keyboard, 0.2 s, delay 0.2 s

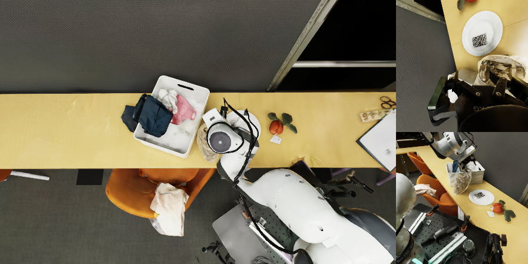R 102 950 351, 11 85 52, -19 53 -83, 88. Camera 1182, -1 95 30, 100 1 0

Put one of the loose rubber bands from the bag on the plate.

-
